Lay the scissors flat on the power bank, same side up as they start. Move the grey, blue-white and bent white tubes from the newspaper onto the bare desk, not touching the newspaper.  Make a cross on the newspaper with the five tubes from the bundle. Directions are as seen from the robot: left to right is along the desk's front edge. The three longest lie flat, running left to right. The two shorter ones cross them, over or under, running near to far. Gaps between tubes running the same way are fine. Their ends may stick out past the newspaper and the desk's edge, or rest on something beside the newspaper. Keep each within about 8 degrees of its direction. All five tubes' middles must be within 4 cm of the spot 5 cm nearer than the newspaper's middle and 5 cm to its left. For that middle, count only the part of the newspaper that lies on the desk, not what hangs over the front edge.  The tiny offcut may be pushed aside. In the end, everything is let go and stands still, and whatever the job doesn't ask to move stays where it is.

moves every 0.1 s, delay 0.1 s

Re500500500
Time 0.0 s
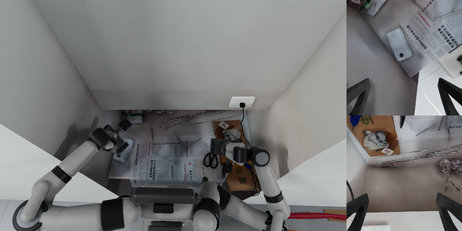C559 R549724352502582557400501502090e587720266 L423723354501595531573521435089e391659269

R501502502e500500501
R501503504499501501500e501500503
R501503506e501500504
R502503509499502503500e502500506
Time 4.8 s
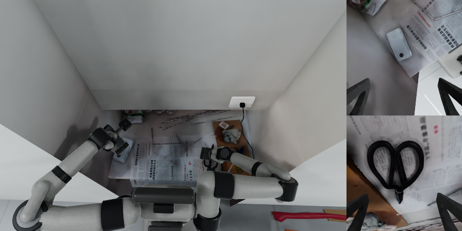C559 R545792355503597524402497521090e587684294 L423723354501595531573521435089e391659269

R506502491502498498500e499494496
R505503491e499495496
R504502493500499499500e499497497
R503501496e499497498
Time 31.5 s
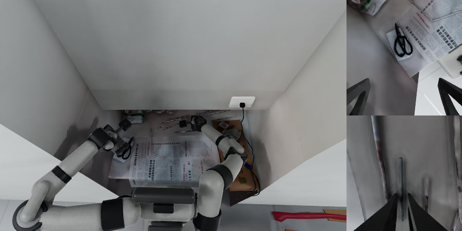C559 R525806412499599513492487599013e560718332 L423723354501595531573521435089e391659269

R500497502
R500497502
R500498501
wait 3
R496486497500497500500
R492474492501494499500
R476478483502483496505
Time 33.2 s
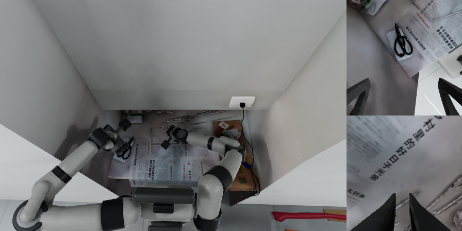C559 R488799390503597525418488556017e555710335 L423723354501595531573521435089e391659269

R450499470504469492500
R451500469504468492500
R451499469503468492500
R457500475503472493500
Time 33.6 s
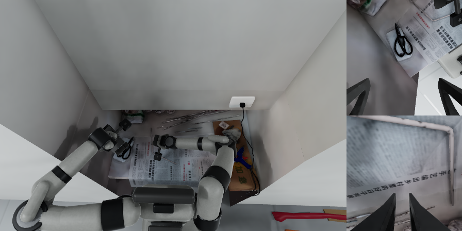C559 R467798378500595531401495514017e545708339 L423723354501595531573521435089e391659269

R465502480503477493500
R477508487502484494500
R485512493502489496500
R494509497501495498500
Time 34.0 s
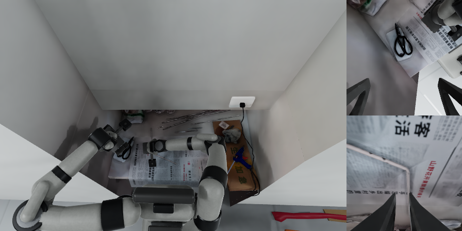C559 R456799374498594534400502491017e536708342 L423723354501595531573521435089e391659269

R499507495
R501504496
R502504497
R502504497
R502504497
R502503497
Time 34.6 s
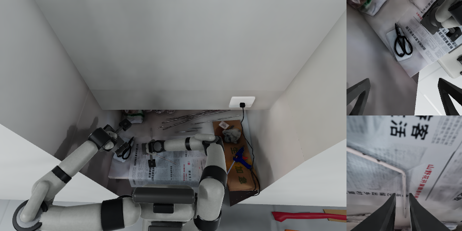C559 R455801374499594534401503488017e534709342 L423723354501595531573521435089e391659269

hold
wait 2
R499502501
R497504502
R496504503500499500500
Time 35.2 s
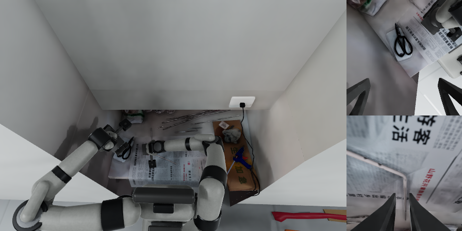C559 R456802374500594534401504488017e534710342 L423723354501595531573521435089e391659269

R496502502
R496502502
R497503502
R496504502
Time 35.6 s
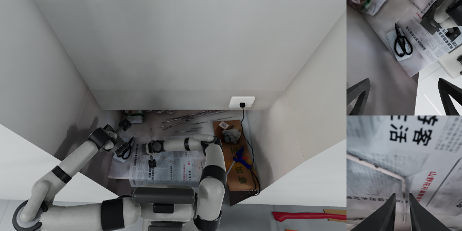C559 R455804374499594534401504487017e533711342 L423723354501595531573521435089e391659269

R496502501
R497501501
R498501501
R499502501
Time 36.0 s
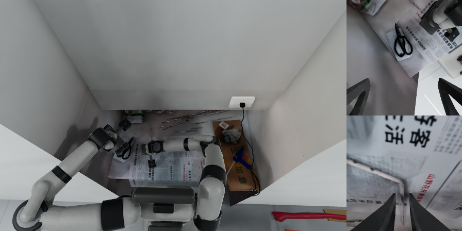C559 R455805374499594534401504487017e532712342 L423723354501595531573521435089e391659269

R499502500
R498502500
R499503499
R500504499
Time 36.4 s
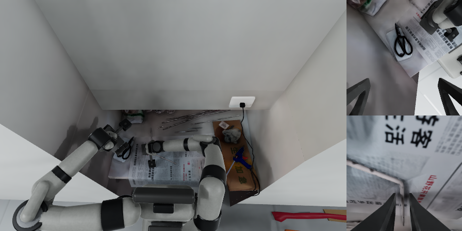C559 R454805375499594534401504487017e532712342 L423723354501595531573521435089e391659269

R500500500
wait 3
R499500500500500500495
R499500500500500500495
R500500500500500500495
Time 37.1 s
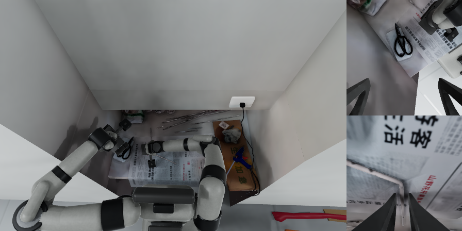C559 R454805375499594535401503487012e532712342 L423723354501595531573521435089e391659269

R501500501500500500495
R501500500500500500495
R500500501500500500495
hold
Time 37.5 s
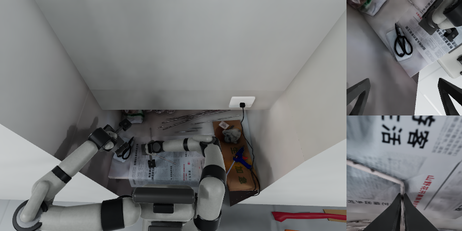C559 R454805375499594534401503487003e532712342 L423723354501595531573521435089e391659269

hold
hold
hold
R500500501501500500507
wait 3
R500496499
R500492499
R500483501
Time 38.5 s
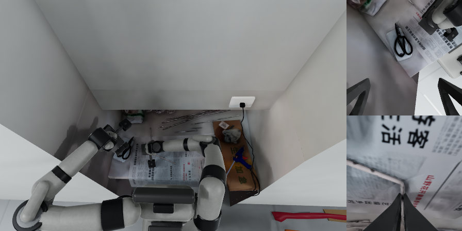C559 R454805375498594535401503487003e532711342 L423723354501595531573521435089e391659269

R501475505500499500500
R505480526500490500500
R507488547500483500500
R512496560501481500500
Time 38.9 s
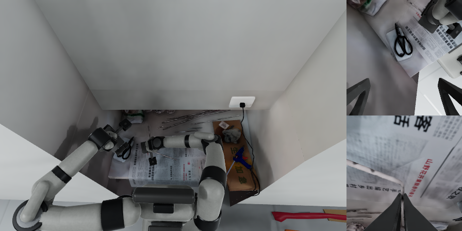C559 R456799382494595532404503473003e531707343 L423723354501595531573521435089e391659269

R508497557501480500500
R501499545500481501500
R498499539500483501500
R496504523500489501500
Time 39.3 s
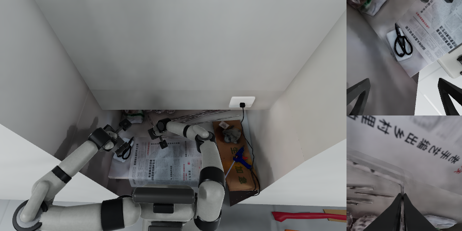C559 R462800401487594531412504452003e525704344 L423723354501595531573521435089e391659269

R494509510500494501500
R492513498499497501500
R491511497
R495506500
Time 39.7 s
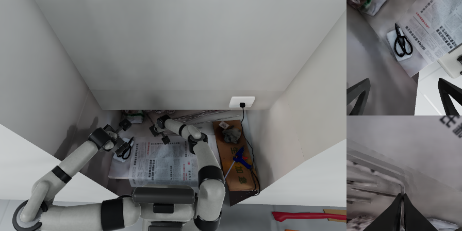C559 R462804406485594530416504446003e517707344 L423723354501595531573521435089e391659269

R495503501
R493500502
R493499502
R494499501
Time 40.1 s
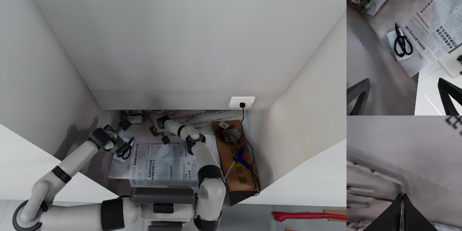C559 R461805407485594530416504446003e515708344 L423723354501595531573521435089e391659269

R495499500
R496499499500499501514
R496499499500499501511
R497499499500499501506
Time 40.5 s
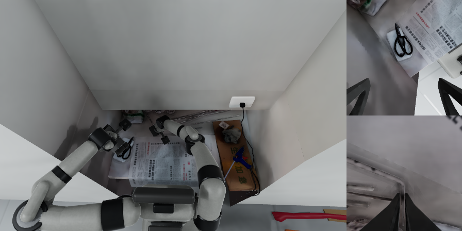C559 R461805407485594530416504445014e514708344 L423723354501595531573521435089e391659269

R498499499
hold
hold
hold
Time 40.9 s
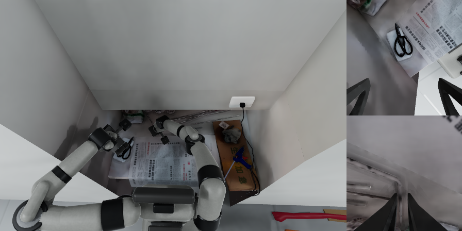C559 R460805407484594530417503445014e515708344 L423723354501595531573521435089e391659269

hold
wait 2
R503490498499502500500
R506480495498504501500
R514480501495514503507
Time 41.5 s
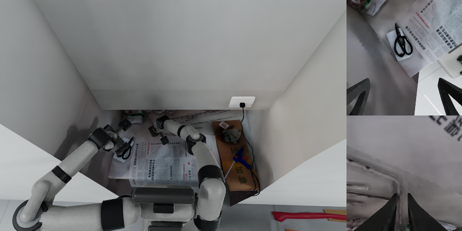C559 R459802405482594528416500446014e518707344 L423723354501595531573521435089e391659269

R523488507492524505507
R526497508490529506505
R524501507489528506500
R519503505488528507500
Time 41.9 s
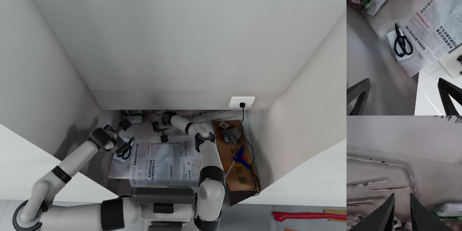C559 R467798408483596523403487480020e527706344 L423723354501595531573521435089e391659269

R519503505489528507500
R520502505489528507500
R522503506488528507500
R522502507488528508500
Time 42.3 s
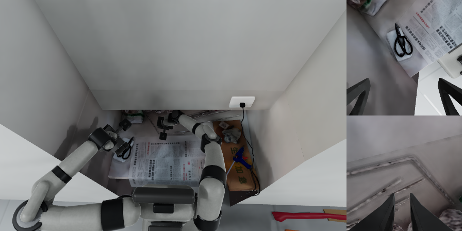C559 R473797410478596515406475522020e534708344 L423723354501595531573521435089e391659269

R522503506488528508500
R526503506488528507500
R528503507488528507500
R532502509488528507500
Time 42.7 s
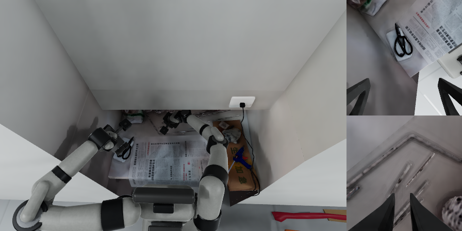C559 R482797414471595511426471560020e541710342 L423723354501595531573521435089e391659269

R537502511488528507500
R539504512490524506500
R537505512491521505500
R525510507493515504500
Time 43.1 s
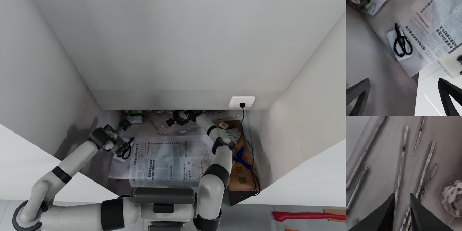C559 R496797419465593510454474585020e546712340 L423723354501595531573521435089e391659269

R515514504495510503500
R505511499496504501500
R498505497
R494500498
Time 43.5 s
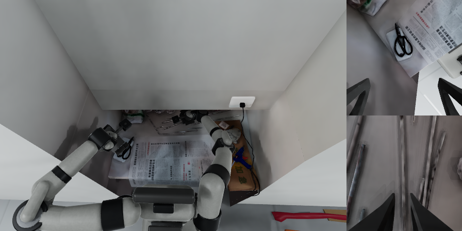C559 R501801420464593509463478590020e546714340 L423723354501595531573521435089e391659269

R496499499
R497499499
hold
hold
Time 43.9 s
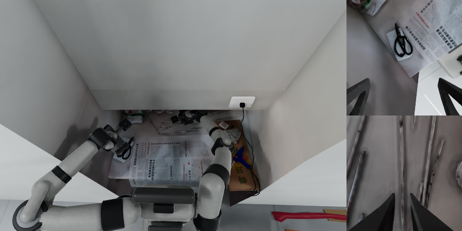C559 R500801420463593508463477590020e546714340 L423723354501595531573521435089e391659269

hold
hold
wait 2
R499503501
R497506502
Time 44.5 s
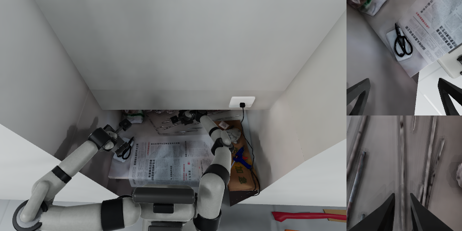C559 R500801420463593508463478590020e545714341 L423723354501595531573521435089e391659269

R496507502
R495508500
R496508500
R497507501
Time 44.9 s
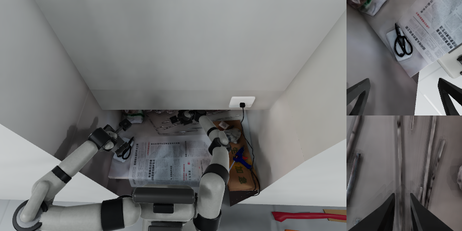C559 R499803421463593508462478590020e542716341 L423723354501595531573521435089e391659269

R498505500
R498503500
R498503501
R499503501
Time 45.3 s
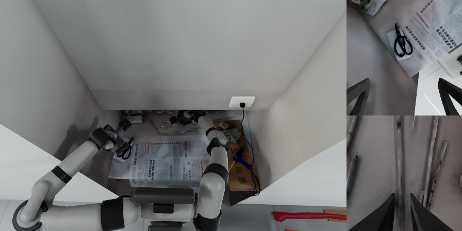C559 R498804421463593508462478590020e541717342 L423723354501595531573521435089e391659269

R499504499
R500504499501501500495
R501504499501501500495
R500504500500501501495
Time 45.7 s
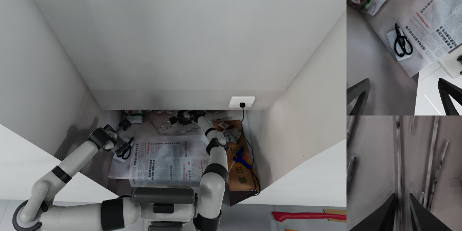C559 R497805421463593508463477590015e540717342 L423723354501595531573521435089e391659269

R502505499500500500495
R502505499500500500495
R501504499500500499495
R501504499500501500495
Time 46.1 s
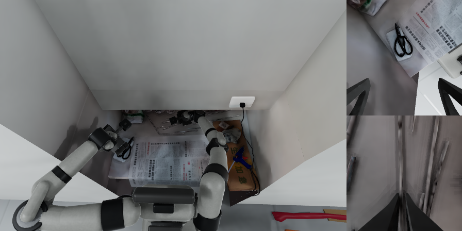C559 R497805421463592508462477590007e540717342 L423723354501595531573521435089e391659269

R501504499500501500495
R501503499
R501503499
R501502499
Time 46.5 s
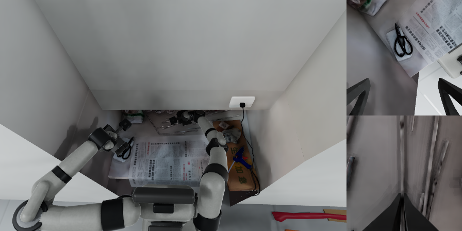C559 R497805421463592508463477590004e540717342 L423723354501595531573521435089e391659269

R500503498500500500507
R500502499
R500502499
R501502498
R500498498
